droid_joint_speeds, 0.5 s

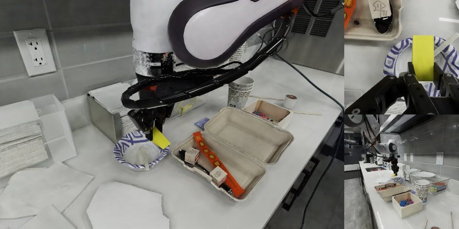R joints 0 31 21 -95 -16 125 35, 657 198 106, 3 -2 -100, 16 99 -2, 29. Camera 405 528 422, 44 -72 -53, -84 -54 4

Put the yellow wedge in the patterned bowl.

[-0.01, 0.25, 0.00, 0.19, -0.10, 0.05, -0.30, 1.00]
